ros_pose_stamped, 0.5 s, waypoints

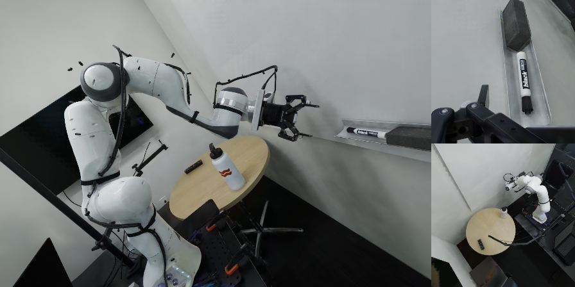R 617 -98 300, 38 -84 -38, -67 3 -74, 87. Camera 246 -612 647, 13 92 -36, 78 -32 -53
pose: {position: {x: 0.6171, y: -0.0980, z: 0.3004}, orientation: {x: 0.424, y: -0.714, z: 0.554, w: 0.060}}
gripper: {position: 0.0869}

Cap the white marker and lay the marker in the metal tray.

pose: {position: {x: 0.6187, y: -0.0981, z: 0.2988}, orientation: {x: 0.423, y: -0.713, z: 0.556, w: 0.060}}
gripper: {position: 0.0868}
